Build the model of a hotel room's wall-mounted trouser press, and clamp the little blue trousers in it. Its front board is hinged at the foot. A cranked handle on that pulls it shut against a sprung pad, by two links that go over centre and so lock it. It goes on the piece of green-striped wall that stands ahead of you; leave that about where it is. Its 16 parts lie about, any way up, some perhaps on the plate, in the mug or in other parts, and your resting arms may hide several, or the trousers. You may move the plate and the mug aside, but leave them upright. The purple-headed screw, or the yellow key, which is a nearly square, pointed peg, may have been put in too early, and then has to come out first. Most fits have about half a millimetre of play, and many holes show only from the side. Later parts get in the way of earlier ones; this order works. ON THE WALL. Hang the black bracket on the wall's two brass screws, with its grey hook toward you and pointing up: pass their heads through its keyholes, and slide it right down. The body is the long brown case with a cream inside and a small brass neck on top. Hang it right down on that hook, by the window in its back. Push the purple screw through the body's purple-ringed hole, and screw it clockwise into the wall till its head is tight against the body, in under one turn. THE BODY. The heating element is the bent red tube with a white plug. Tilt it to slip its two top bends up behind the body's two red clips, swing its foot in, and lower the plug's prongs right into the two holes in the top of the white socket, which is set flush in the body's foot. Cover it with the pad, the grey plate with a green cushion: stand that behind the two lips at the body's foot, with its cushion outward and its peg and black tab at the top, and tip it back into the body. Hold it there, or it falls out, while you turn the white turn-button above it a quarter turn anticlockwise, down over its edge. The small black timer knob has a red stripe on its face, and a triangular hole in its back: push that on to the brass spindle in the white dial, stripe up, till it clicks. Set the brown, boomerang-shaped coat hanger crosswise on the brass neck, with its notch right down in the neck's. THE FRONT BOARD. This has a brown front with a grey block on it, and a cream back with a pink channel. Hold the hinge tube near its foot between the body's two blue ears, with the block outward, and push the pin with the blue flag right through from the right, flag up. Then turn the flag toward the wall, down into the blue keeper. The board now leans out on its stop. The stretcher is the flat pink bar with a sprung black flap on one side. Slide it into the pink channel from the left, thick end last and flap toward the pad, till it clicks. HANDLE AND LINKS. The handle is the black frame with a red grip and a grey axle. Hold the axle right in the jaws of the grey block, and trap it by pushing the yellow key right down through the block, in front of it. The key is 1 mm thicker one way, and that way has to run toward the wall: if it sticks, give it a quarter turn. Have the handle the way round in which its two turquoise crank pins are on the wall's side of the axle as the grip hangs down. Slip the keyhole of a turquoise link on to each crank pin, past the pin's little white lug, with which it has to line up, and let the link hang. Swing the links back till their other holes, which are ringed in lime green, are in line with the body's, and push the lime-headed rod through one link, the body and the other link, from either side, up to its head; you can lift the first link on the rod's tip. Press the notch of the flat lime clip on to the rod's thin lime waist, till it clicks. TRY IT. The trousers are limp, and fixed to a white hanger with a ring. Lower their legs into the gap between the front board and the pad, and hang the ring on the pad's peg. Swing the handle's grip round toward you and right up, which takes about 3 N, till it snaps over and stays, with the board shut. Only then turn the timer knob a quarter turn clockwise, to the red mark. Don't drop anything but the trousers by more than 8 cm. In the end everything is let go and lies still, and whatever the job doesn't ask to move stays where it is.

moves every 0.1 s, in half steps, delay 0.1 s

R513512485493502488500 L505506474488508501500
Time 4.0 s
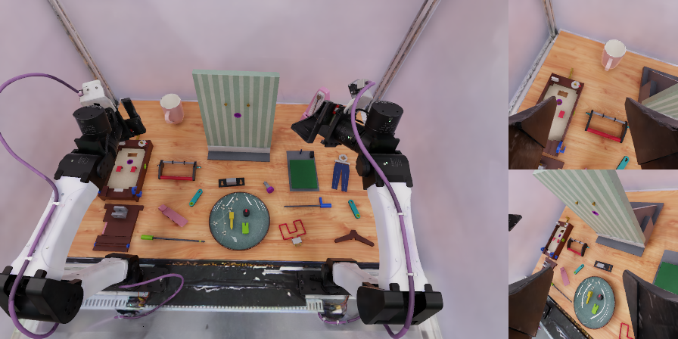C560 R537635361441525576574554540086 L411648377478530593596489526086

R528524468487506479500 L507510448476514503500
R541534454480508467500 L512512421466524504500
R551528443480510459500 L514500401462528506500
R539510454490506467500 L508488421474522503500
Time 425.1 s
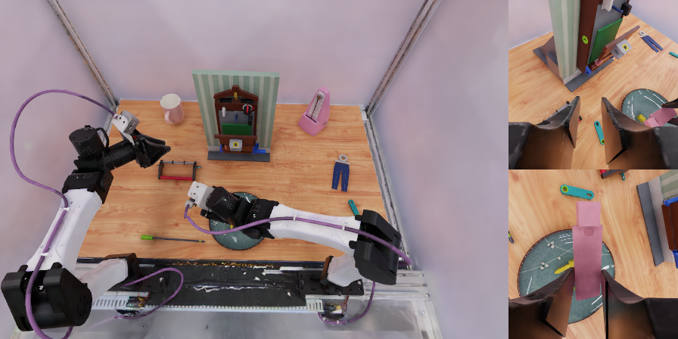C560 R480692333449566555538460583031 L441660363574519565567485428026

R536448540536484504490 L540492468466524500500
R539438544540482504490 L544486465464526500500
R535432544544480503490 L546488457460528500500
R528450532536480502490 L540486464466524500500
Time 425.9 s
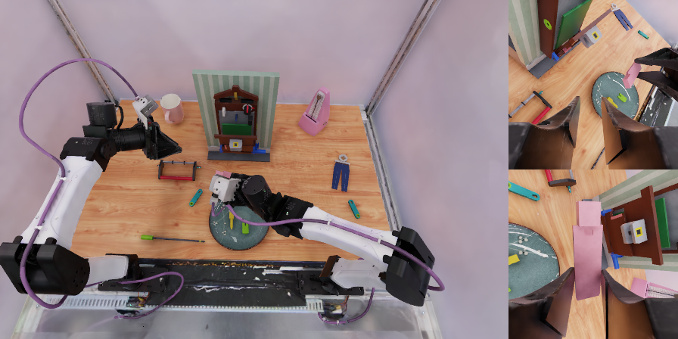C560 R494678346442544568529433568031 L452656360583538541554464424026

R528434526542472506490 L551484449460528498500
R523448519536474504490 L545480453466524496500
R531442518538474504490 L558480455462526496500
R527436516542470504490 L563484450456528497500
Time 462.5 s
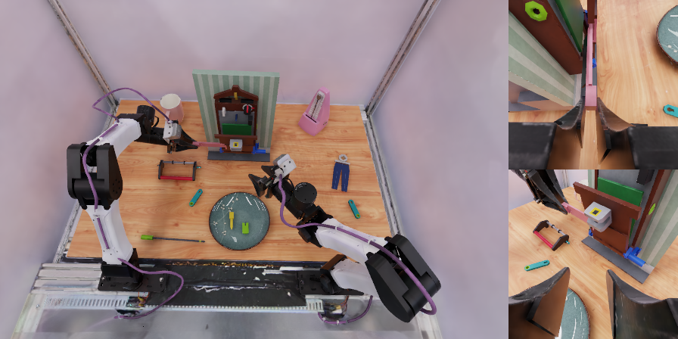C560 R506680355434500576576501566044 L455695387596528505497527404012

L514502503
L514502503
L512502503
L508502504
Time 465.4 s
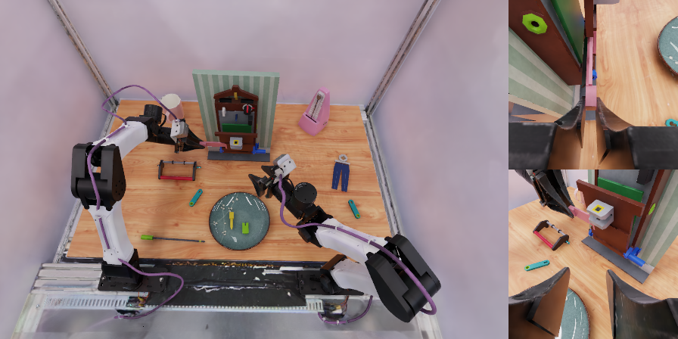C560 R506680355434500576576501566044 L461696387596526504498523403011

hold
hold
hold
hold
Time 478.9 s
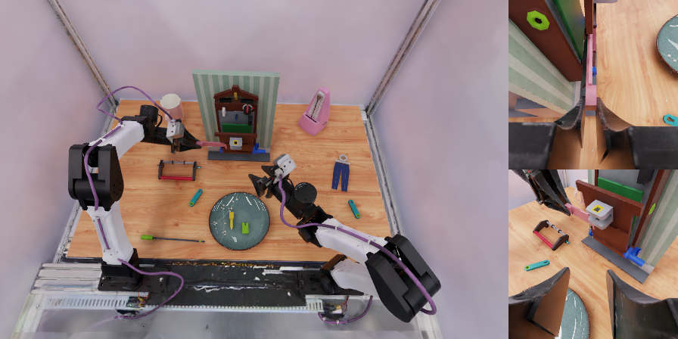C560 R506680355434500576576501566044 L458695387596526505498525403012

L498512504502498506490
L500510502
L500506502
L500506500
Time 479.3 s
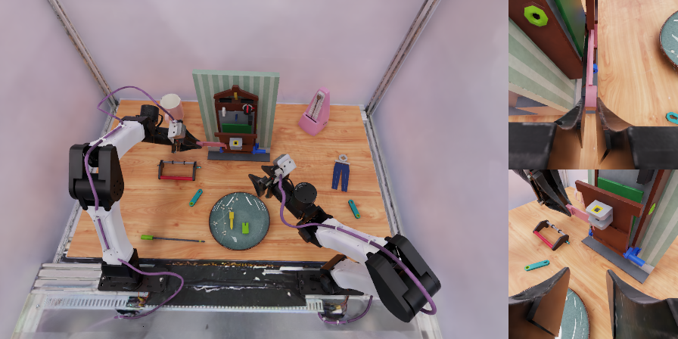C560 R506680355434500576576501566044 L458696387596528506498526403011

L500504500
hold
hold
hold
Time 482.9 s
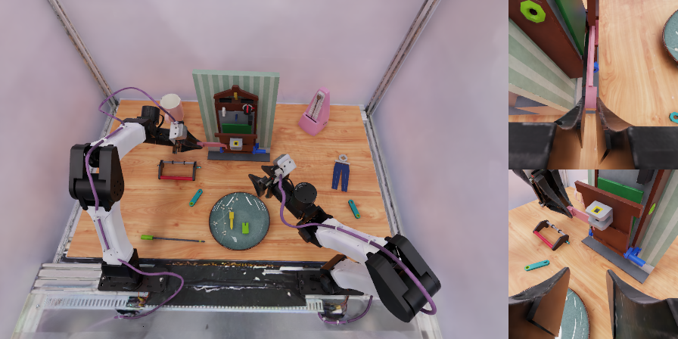C560 R506680355434500576576501566044 L459697388596529506498527404012

L487472487496500500490
L487472487
L487472487
L489472489
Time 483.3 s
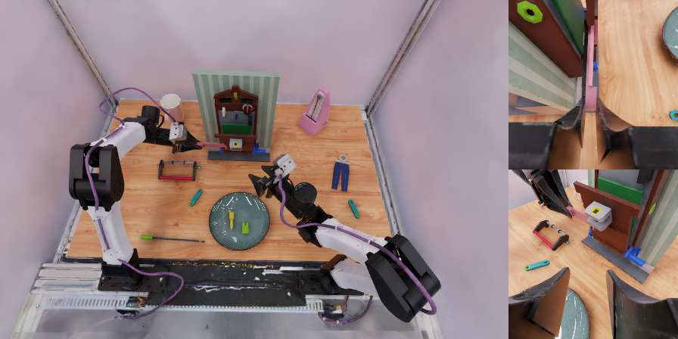C560 R506680355434500576576501566044 L458697388595530506497528404011

L489472489494498496490
L489474489494498496490
L489474489494498496490
L489474487494498496490
L491474488494498496490
L491474488494498496490
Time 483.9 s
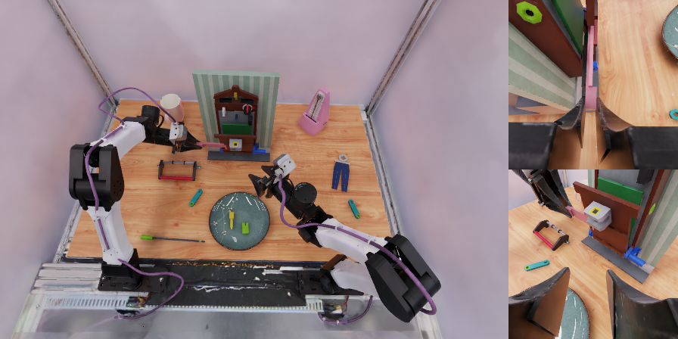C560 R506680355434500576576501566044 L458697387595530506497528404011

L491474490496498496490
L492476492
L496476494
L510480495502504494490
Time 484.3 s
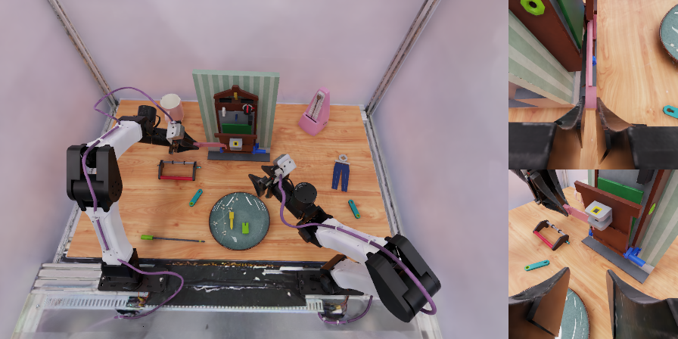C560 R506680355434500576576501566044 L455696387595532508500525403012

L524486495504506494490
L524494497502506494490
L522498497502506494490
L518498495502506494490
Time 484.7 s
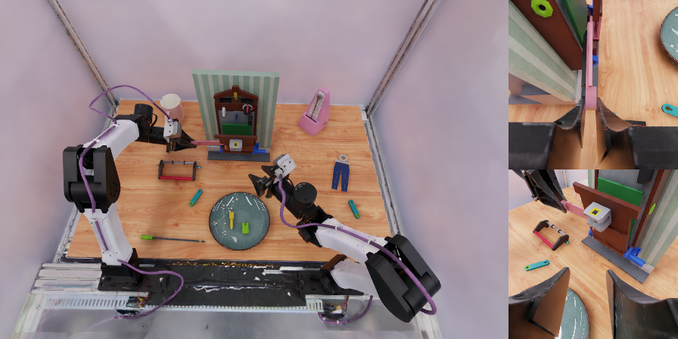C560 R506680355434500576576501566044 L454695387595531509500525403012

L512498497500504496490
L512498497500504496490
L512500495
L510500497
L508500496
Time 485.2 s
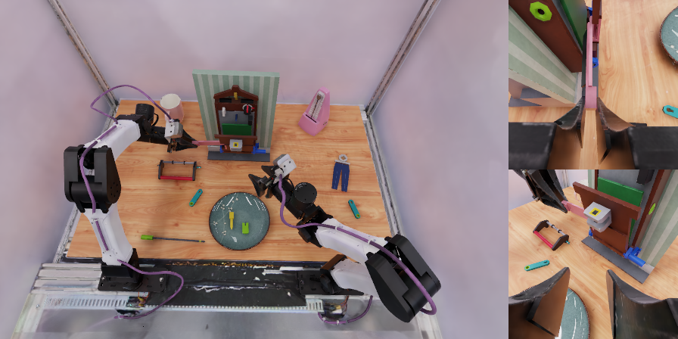C560 R506680355434500576576501566044 L455694387595531508500526404012

L506500496
L502502496
L498504496
L496510498
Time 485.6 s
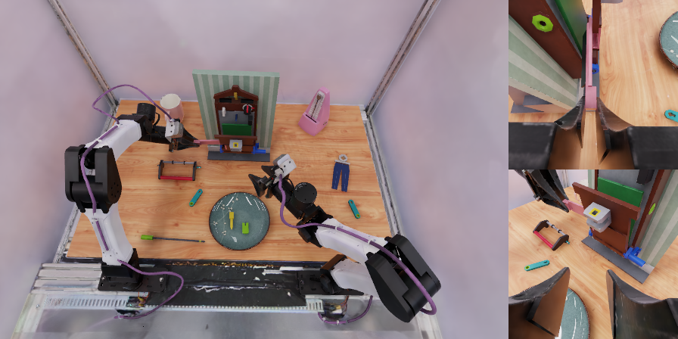C560 R506680355434500576576501566044 L457693387596528507499528404011

L494510498
L494512498
L510510493496502500490
L521508487496506496490
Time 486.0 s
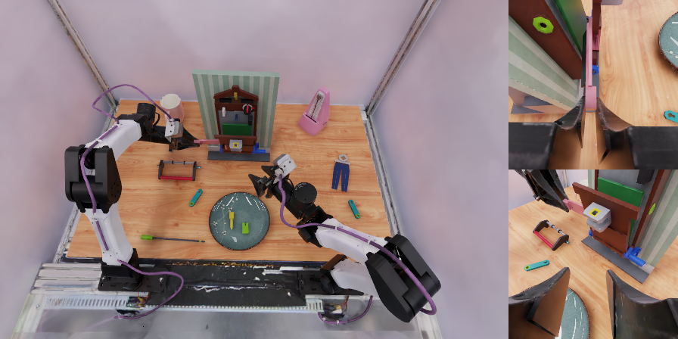C560 R506680355434500576576501566044 L457693387596528507499528404011

L523508487496506496490
L531506484496508494490
L537506480496510494490
L539508478494510492490
L533510476492508492490
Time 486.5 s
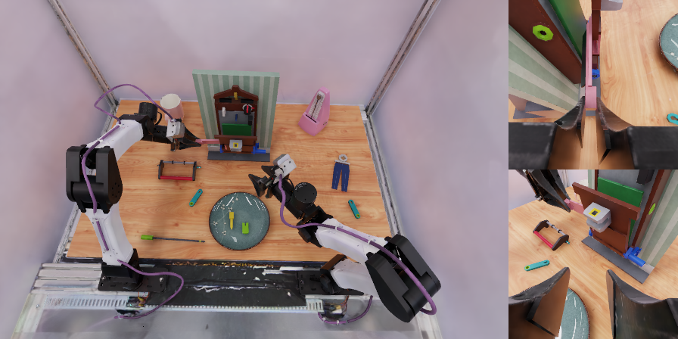C560 R506680355434500576576501566044 L459692387596527506497530405011

L533510474490508493490
L530512472488508493490
L530514470488510493490
L534512470488510493490
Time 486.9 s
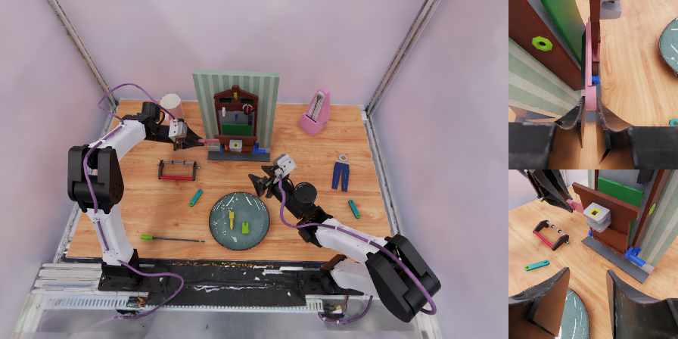C560 R506680355434500576576501566044 L461691387597525504496531405011

L534514468488510493490
L532514468488510493490
L526514470488508493490
L522516471486508495490
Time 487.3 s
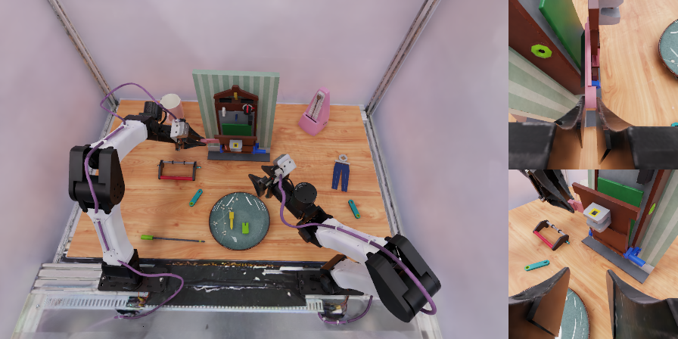C560 R506680355434500576576501566044 L463691386597525503495532405011

L520516471486508495490
L520516471486508495490
L520516471486506495490
L520516471486506495490
L520516471486508495490
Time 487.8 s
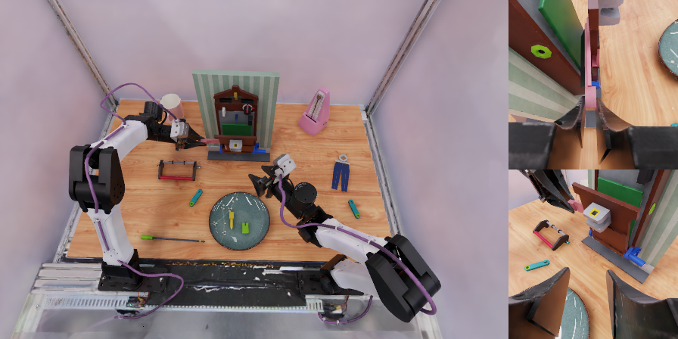C560 R506680355434500576576501566044 L463691386597524503495532405011

L520516471486506495490
L520516471486506495490
L524518473486506497490
L531518474486504499490
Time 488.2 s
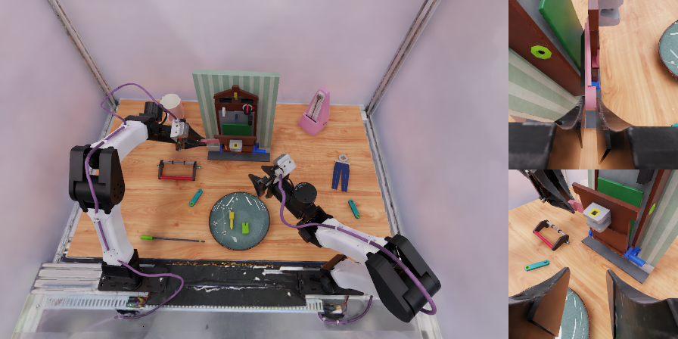C560 R506680355434500576576501566044 L463691386597524503495532405011

L535520476488504499490
L533520476488502499490
L531520476488502501490
L531518478488500503490
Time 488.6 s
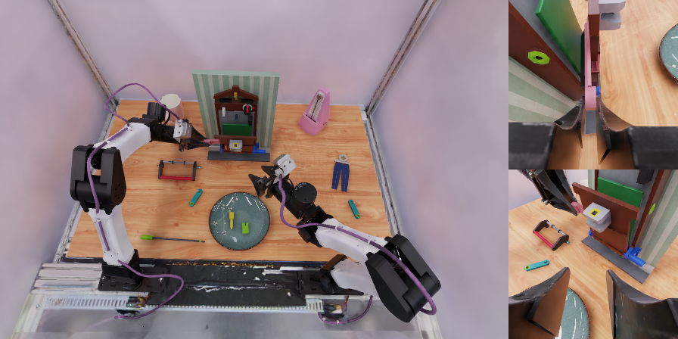C560 R506680355434500576576501566044 L466692387597522502495532405011

L531516478488500505490
L529516478488500505490
L527514480490498507490
L527516482490496509490
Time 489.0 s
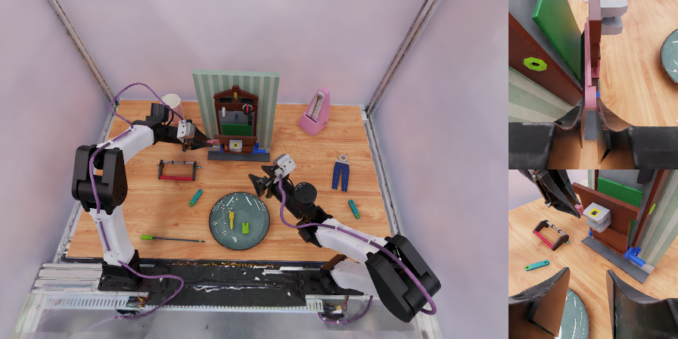C560 R506680355434500576576501566044 L469692387598521501495530405011

L527516484490496509490
L525516485492496508490
L523514485492494508490
L523516487492494508490
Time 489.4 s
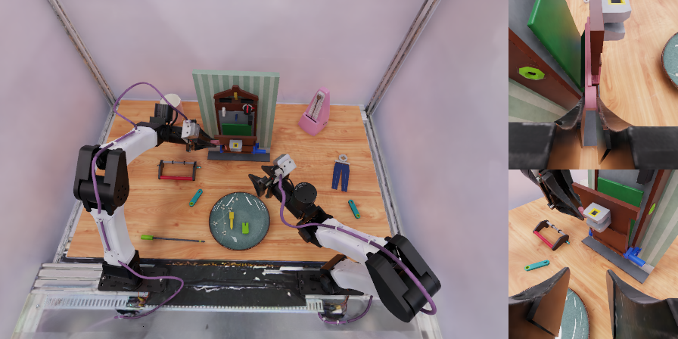C560 R506680355434500576576501566044 L472693387598522501495530405012

L523514487493494510490
L521514487493494510490
L521514489492494508490
L521514489492492508490
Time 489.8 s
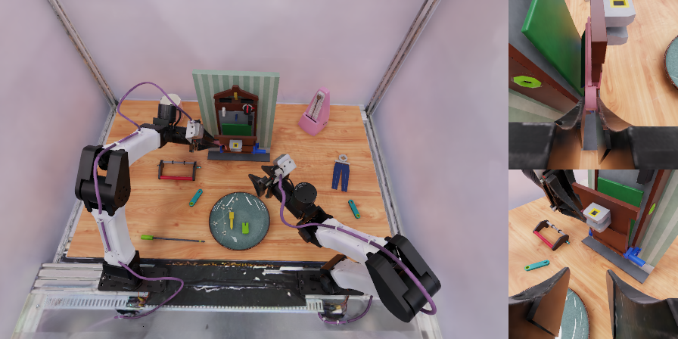C560 R506680355434500576576501566044 L474694387597523502495529405011

L524514491494492508490
L520514491494492508490
L517510487494494506490
L517506483494498504490
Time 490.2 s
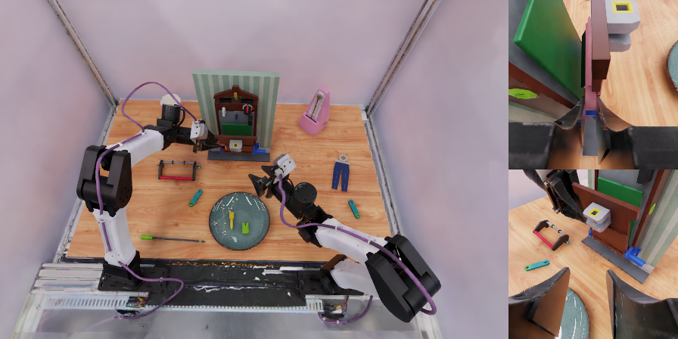C560 R506680355434500576576501566044 L477694387597525503496529404011

L517504479494500504490
L521502475494502502490
L523502475494504502490
L521500475494502502490
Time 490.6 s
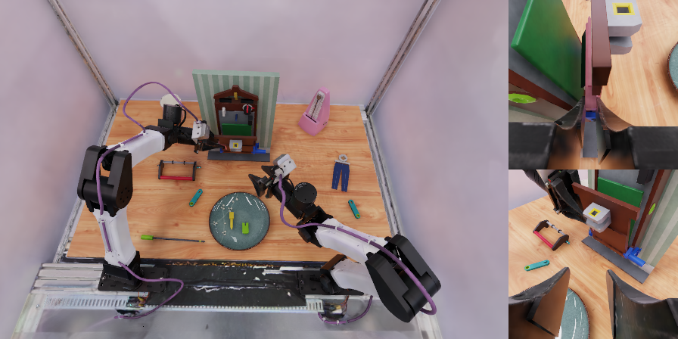C560 R506680355434500576576501566044 L478694387597525503496529404011

L521502475494502502490
L519502475494502502490
L519502475494502502490
L519502475494502502490
L519502475494502502490
L519502475494502502490
L519502475494502502490
L509502489496500502490
L498500506498498500490
L484500505
L472500506
L460502504
L452502503
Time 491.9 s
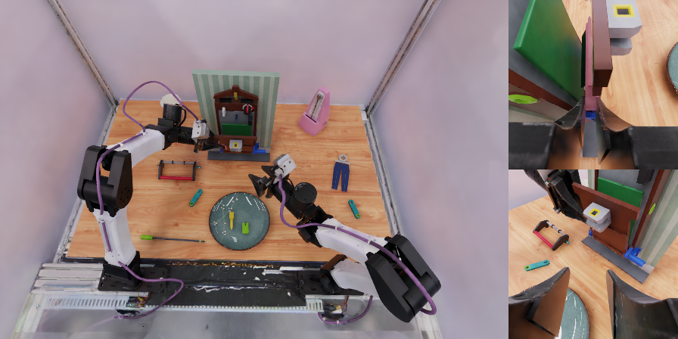C560 R506680355434500576576501566044 L477694387597525503495529404011

L444504503
L442506503
L444508503
L444512503
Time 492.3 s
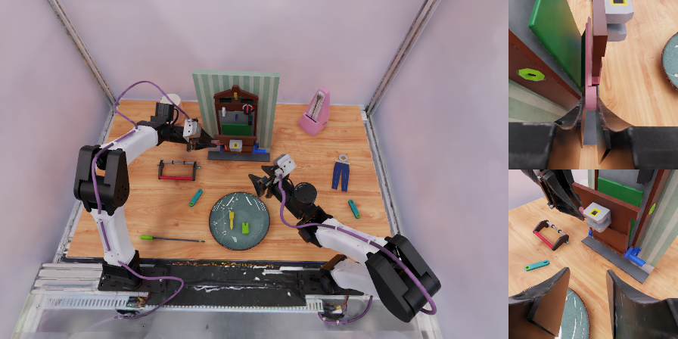C560 R506680355434500576576501566044 L471693387597524502495528404011

L444516505
L442518505
L442520505
L440518505
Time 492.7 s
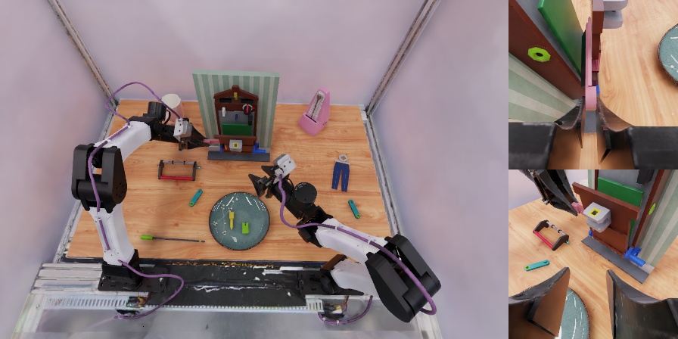C560 R506680355434500576576501566044 L465692387597523501495528404011

L442518505
L446518503
L454516503
L460518500501496510490
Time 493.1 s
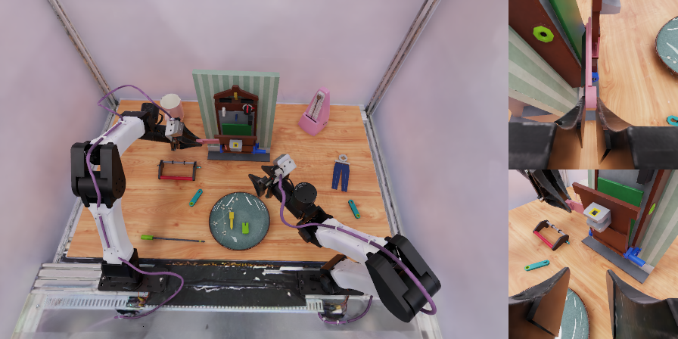C560 R506680355434500576576501566045 L458692387597523502495528404011

L464520498501496514490
L468522498499494516490
L466526496499494522490
L464528494497492526490
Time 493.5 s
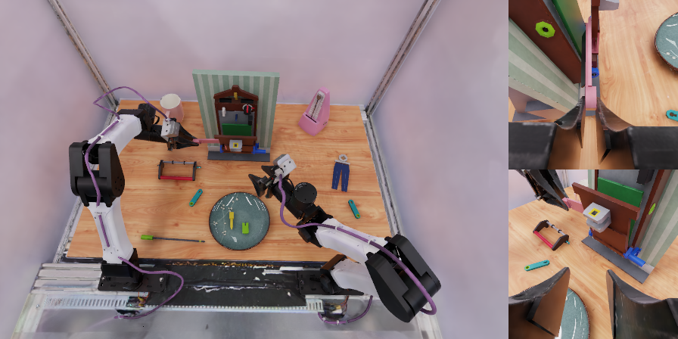C560 R506680355434500576576501566045 L456692387597523502495529405011

L460530494498492528490
L462530494498492528490
L464526494497492526490
L468524494499492524490
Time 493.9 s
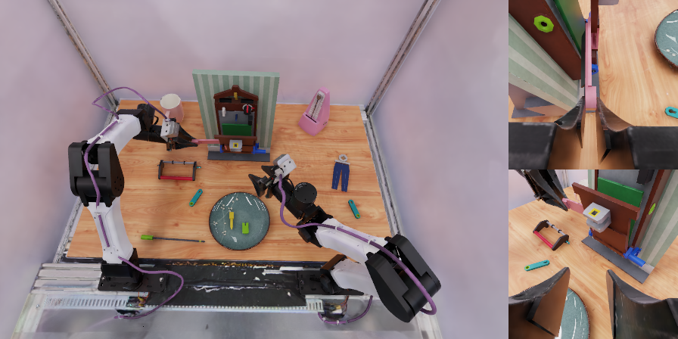C560 R506680355434500576576501566045 L455693387597525503495529404011

L470524494499494524490
L470522494499494522490
L470522494497494522490
L473522491497494520490
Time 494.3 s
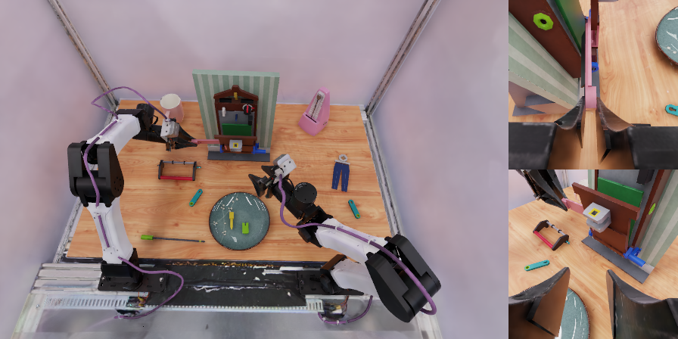C560 R506680355434500576576501566045 L454693387596527503495529405011

L480522493497496518490
L486520495497498514490
L492520496497498510490
L492520496497498510490
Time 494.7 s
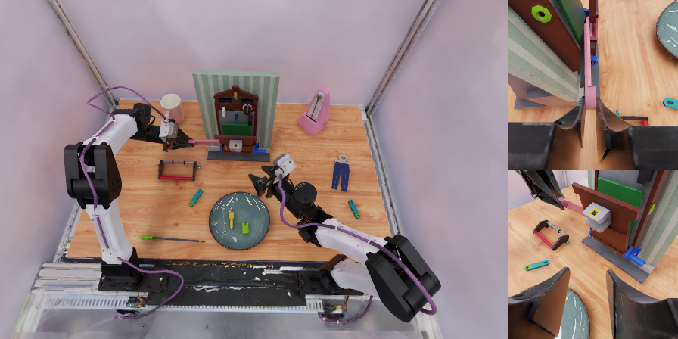C560 R506680355434500576576501566045 L452693387595531505496530405012

L494520496496498508490
L498512498498500506490
L502496506
L507484514508500496490
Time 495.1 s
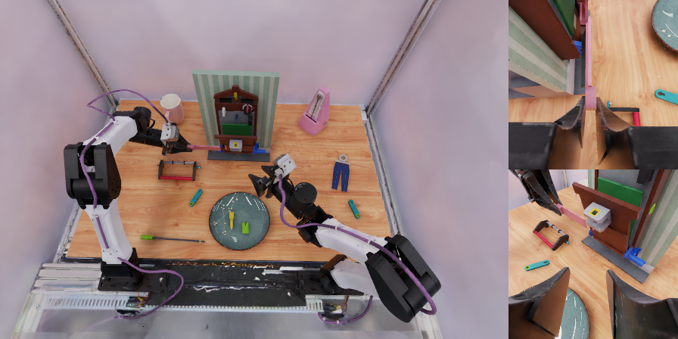C560 R506680355434500576576501566045 L450698385593537504495524403011

L507482516510500493490
L507482516510500493490
L505482514508500494490
L505482510506500494490
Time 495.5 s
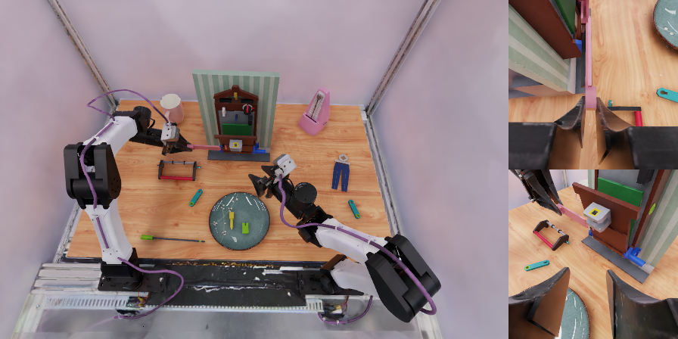C560 R506680355434500576576501566045 L450698385592538505495526404011

L504484506504500494490
L504486504502500494490
L504490502
L502492500
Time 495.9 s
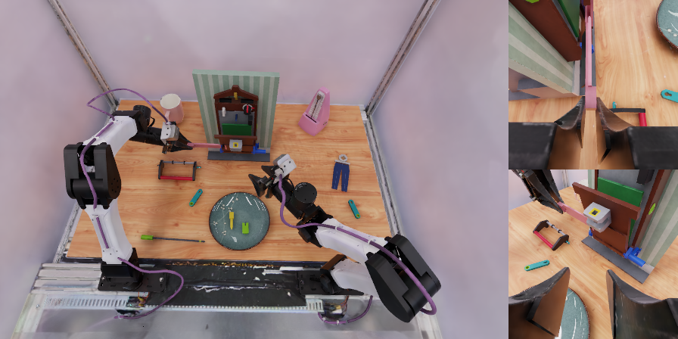C560 R506680355434500576576501566045 L450697386593536506495528404011

L502496500
hold
hold
hold
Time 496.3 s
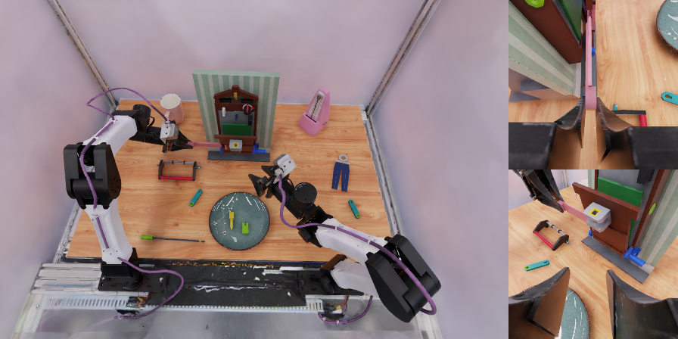C560 R506680355434500576576501566045 L451696387594535506496528404011

L506502498
L510502497
L516502497
L520502495
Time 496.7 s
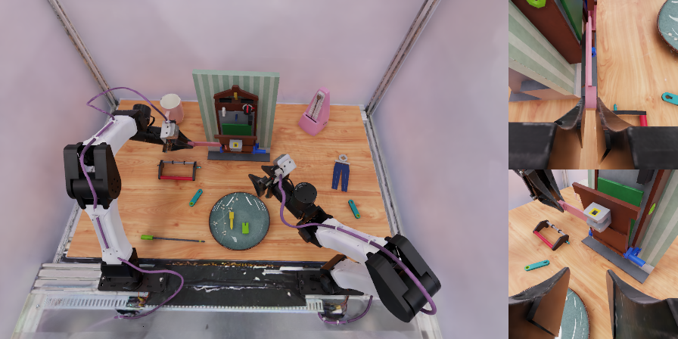C560 R506680355434500576576501566045 L451695387594535506496528404011

L524506493498500504490
L518510491
L510514491
L502516494
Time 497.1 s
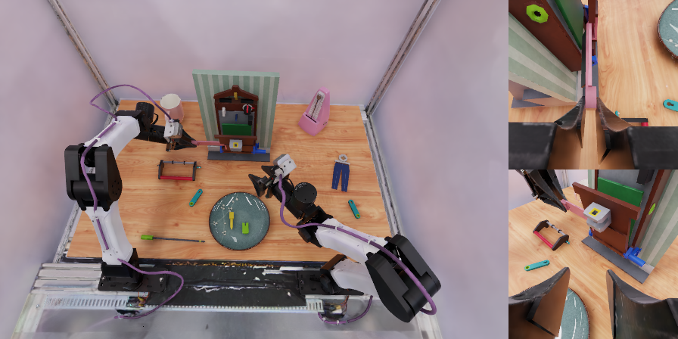C560 R506680355434500576576501566045 L454694387594534506496529404011

L500516492
L500516492
L500516492
L500516494
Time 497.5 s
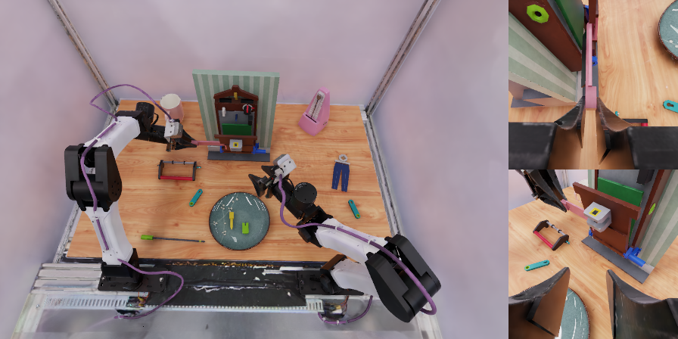C560 R506680355434500576576501566045 L454694387594534506496528404011

L500514494
L500512498
L500508498
L500504500
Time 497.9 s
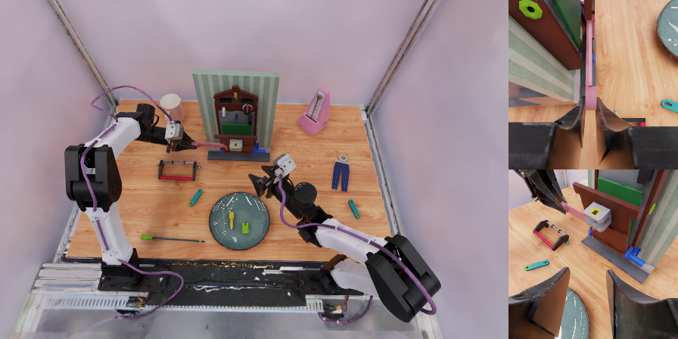C560 R506680355434500576576501566045 L454695386593535506496527404011

hold
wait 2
L502500500
L504500500
L508500500500502498490
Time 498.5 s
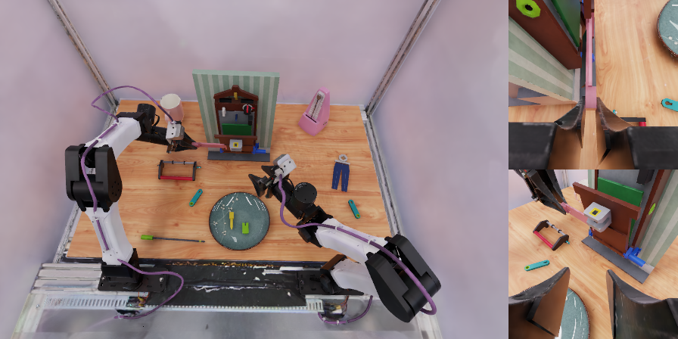C560 R506680355434500576576501566045 L454696386593536506496527404011

L510500499
L514500499
L516500499500504498490
L516502499
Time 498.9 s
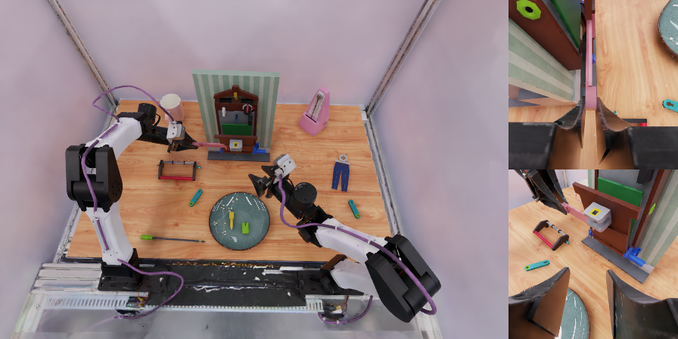C560 R506680355434500576576501566045 L455696386593536506495528404011

L512502499
L512502499
L510502499
L506502500
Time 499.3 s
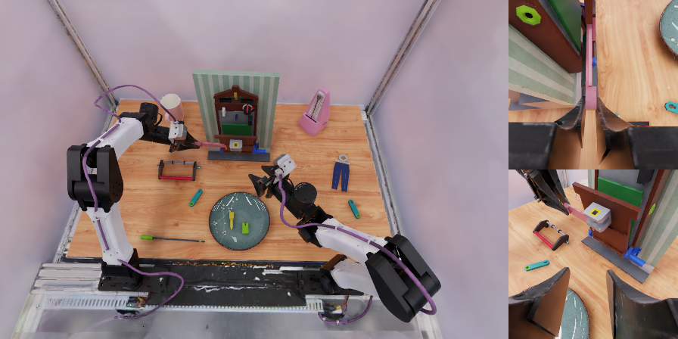C560 R506680355434500576576501566045 L457696387593536506495529404011

L506502498
L506502498
L504502498
L504502498
L504502498
L504502498
L504502498
L504502498
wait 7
L504502500
L506502500
L510502497
L510502497
L512502497
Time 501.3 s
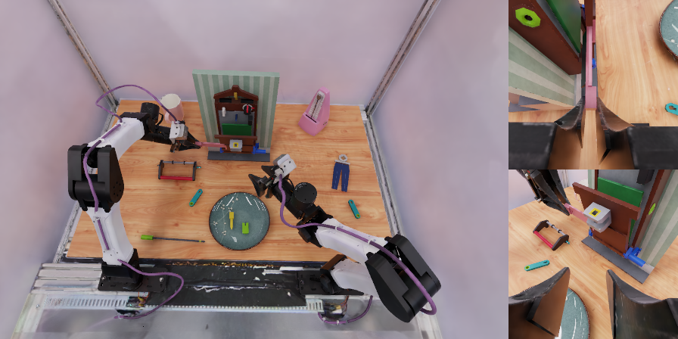C560 R506680355434500576576501566045 L457696387593536505494529404011

L510502497
L510502497
L508502496
L508502496
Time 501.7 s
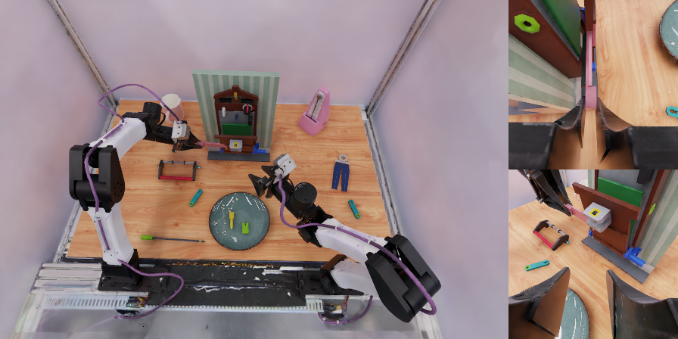C560 R506680355434500576576501566045 L459696387593536505494529404011

L508502496
L506502496498496500490
L506502496
L504502494
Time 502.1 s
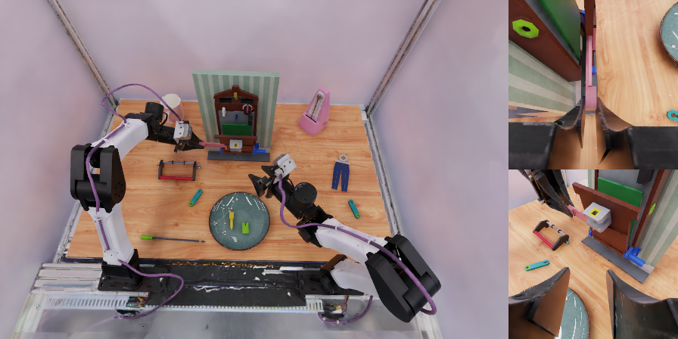C560 R506680355434500576576501566045 L461696387594535504494528404011

L504500496
L504498496
L506498494502496504490
L508498494502496504490
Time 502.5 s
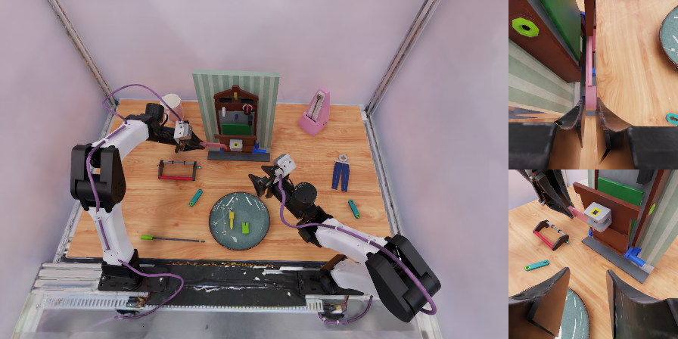C560 R506680355434500576576501566045 L461696387594534504495527404011

L510498493502496504490
L510498495502496506490
L500500500500500500490
hold
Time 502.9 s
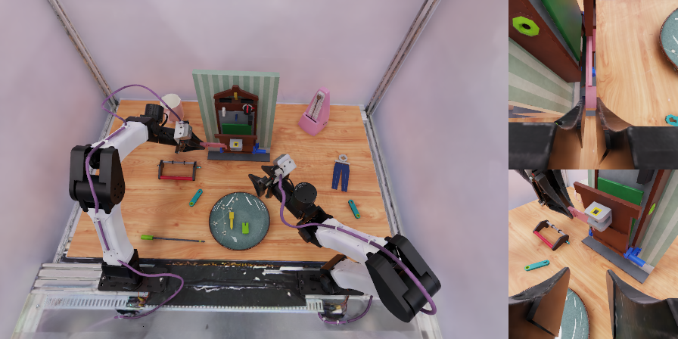C560 R506680355434500576576501566045 L461696386594533506497526404011

hold
hold
hold
L502496502502498504490
